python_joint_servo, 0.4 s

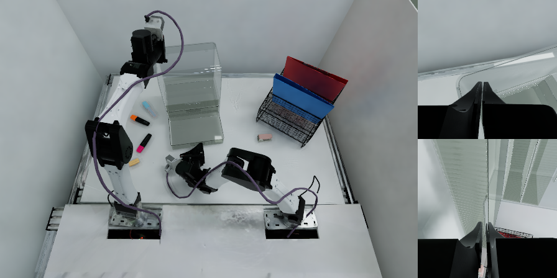R joints 67 130 61 41 60 -64, 297 61 54, 96 13 -25, 25 4 97, 4. L joints -6 111 109 -13 0 0, 579 201 339, 95 -17 -26, -18 -98 0, 0. Camera -166 17 965, 48 0 -88, 0 -100 0
right.servo_j([1.177, 2.274, 1.067, 0.708, 1.047, -1.125])
right.gripper.move(0.004)
left.servo_j([-0.097, 1.929, 1.899, -0.223, 0.003, 0.005])
left.gripper.move(0.000)

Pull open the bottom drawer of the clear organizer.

right.servo_j([1.186, 2.264, 1.057, 0.701, 1.051, -1.111])
right.gripper.move(0.029)
left.servo_j([-0.097, 1.937, 1.892, -0.244, 0.002, 0.007])
